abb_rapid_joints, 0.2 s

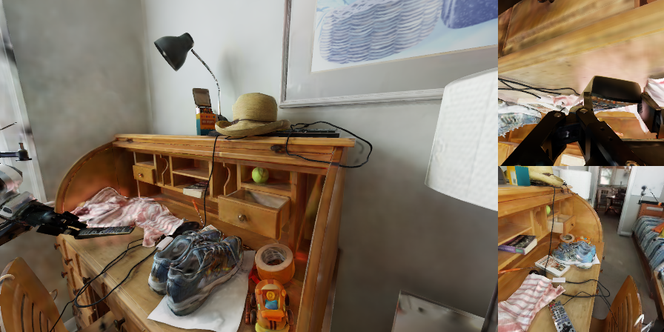R joints 47 31 11 -130 -78 117 151, 394 298 60, 66 -47 -58, 52 85 -9, 50. Camera 316 -596 438, 77 60 -19, 62 -79 1
MoveAbsJ [46.6,31.2,11.1,-129.7,-77.7,117.1,151.3], vmax, fine, tool0;
g_MoveTo 49.9;

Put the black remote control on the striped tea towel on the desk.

MoveAbsJ [48.7,35.0,10.4,-126.7,-79.4,113.7,154.6], vmax, fine, tool0;
g_MoveTo 11.4;
